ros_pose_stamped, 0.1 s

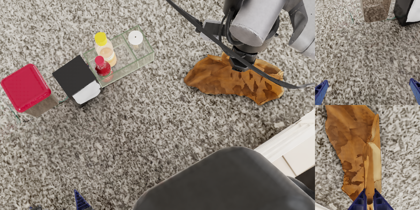R 320 -326 129, 0 0 -100, 67 -74 0, 9. L 238 223 145, 80 -11 -60, -14 -99 0, 103. Camera 148 7 1146, 16 -9 -98, -49 -87 0
right_pose: {position: {x: 0.3204, y: -0.3263, z: 0.1295}, orientation: {x: -0.932, y: -0.362, z: 0.002, w: 0.002}}
right_gripper: {position: 0.0095}
left_pose: {position: {x: 0.2377, y: 0.2232, z: 0.1454}, orientation: {x: 0.891, y: -0.065, z: 0.449, w: 0.030}}
left_gripper: {position: 0.1034}

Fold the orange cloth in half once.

right_pose: {position: {x: 0.3015, y: -0.3069, z: 0.1192}, orientation: {x: -0.932, y: -0.361, z: -0.006, w: -0.011}}
right_gripper: {position: 0.0000}
